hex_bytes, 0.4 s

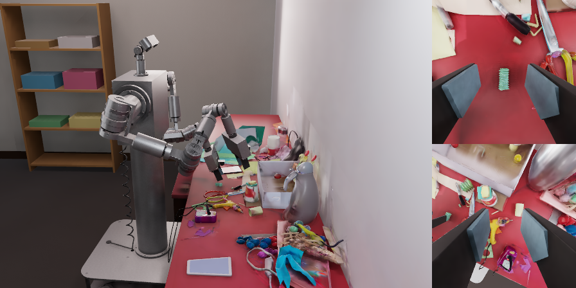R 123 673 1587, 34 93 16, 41 0 -91, 38. L 19 844 1833, 38 92 -2, -6 0 -100, 55. Camera 906, 0 34 94, 100 0 0

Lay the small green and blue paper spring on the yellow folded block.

79487E7467FC8048008D580080080080080080058D
